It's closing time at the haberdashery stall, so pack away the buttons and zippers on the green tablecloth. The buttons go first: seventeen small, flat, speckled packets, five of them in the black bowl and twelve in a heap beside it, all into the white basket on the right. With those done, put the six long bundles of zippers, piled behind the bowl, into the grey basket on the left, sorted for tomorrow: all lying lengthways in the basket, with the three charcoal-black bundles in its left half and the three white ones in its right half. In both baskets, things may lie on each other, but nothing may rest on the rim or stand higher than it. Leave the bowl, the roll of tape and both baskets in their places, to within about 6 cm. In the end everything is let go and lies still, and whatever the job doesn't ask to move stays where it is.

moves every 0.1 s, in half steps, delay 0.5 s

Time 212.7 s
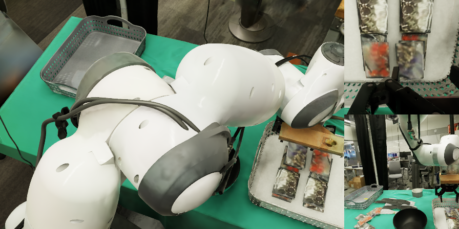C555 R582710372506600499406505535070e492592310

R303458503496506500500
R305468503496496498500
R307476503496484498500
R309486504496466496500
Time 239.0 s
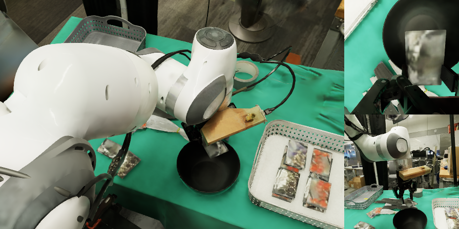C555 R527702370506600500406505466047e458577291

R676572473498538500490
R647592486498520500490
R625604499498512500490
R593604506
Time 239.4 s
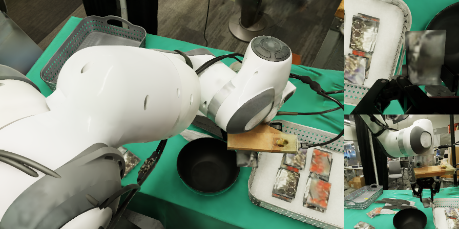C555 R551700361506600500401506516047e466579294

R570600511
R552582513
R539566512
R527544505502500498518
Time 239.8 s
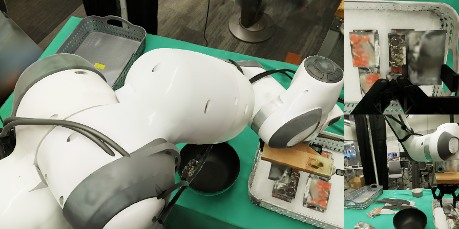C555 R572708354505600498407505535047e480583301

R516528498502500498518
R516518498502498496518
R516514498502498496511
R516514498
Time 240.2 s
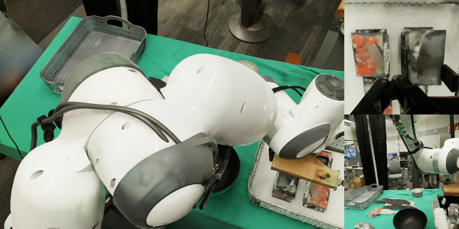C555 R578720354504600497407505537047e490589307

R514514499
R514514499
R514514499
R512514499
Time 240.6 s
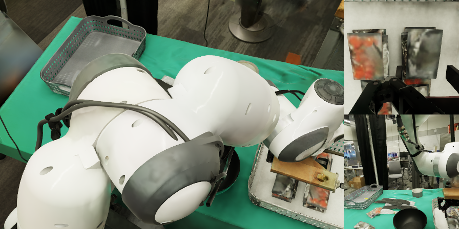C555 R578723354504600497407505537063e491590308

R508514499
R504510502
R502504504
R502500504
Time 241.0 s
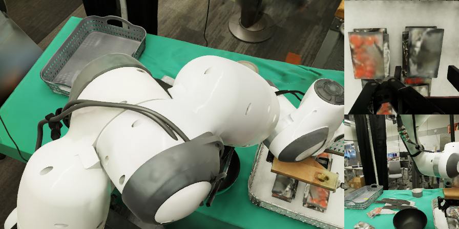C555 R579723354504600497407505537065e491590308

R500496504
R502496504
R502496504
R502496502
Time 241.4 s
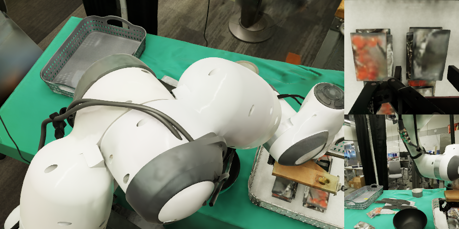C555 R580725353505600498407506537065e492591308

hold
hold
hold
hold
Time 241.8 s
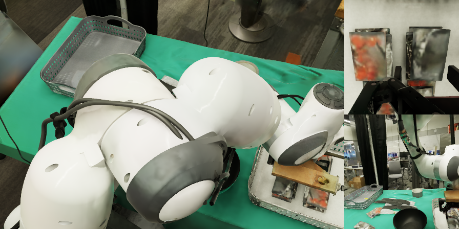C555 R580725354505600498407506536065e492591308

hold
R494468501500500502506
R490436501500500502506
R467394508500500502505
R443364510
R399362519
R361374521
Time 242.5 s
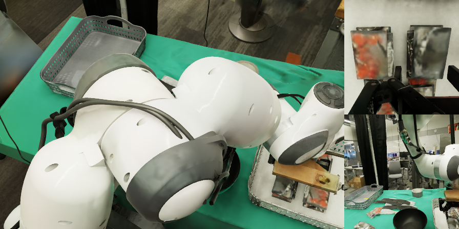C555 R580724354506600498407506536065e492591308

R325412521
R305442519
R298472514496504496500
R300490509496504496500
